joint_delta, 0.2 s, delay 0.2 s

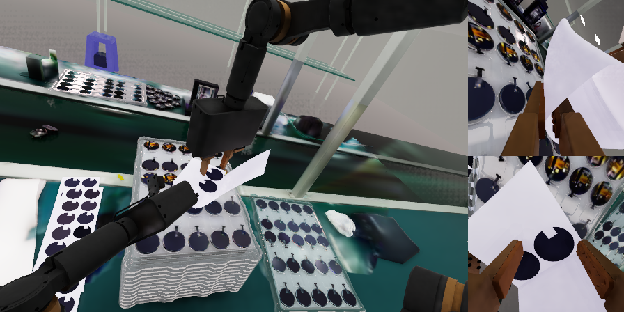R joints 86 92 91 81 -2 64 0, 529 -289 292, 4 -5 -100, 4 -100 5, 43. L joints -5 105 -5 -84 -8 37 -116, 527 -232 236, 42 -89 -21, -43 -39 82, 3. Base. Head -40 41. Camera 261 -26 577, 55 -64 -54, -57 -76 31

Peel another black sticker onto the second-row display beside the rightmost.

R495497497511500484496499 L500500500500500500500497 B500500500
